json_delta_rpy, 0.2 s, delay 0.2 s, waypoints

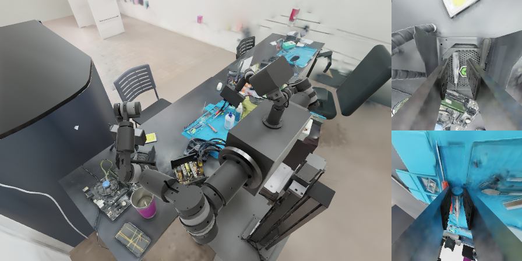R 433 -360 27, 25 37 -89, -95 -6 -29, 16. L 542 302 96, 9 -5 -99, -83 -55 -5, 24. Camera -127 517 905, 47 -49 -73, -72 -69 0

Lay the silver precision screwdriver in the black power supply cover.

{"right": {"position": {"x": -3.8, "y": 36.8, "z": 66.4}, "rotation": {"roll": 4.4, "pitch": -5.8, "yaw": 8.2}, "grip": 0.00}, "left": {"position": {"x": -41.7, "y": -69.8, "z": 66.5}, "rotation": {"roll": -8.3, "pitch": 10.6, "yaw": 10.0}, "grip": 0.31}}
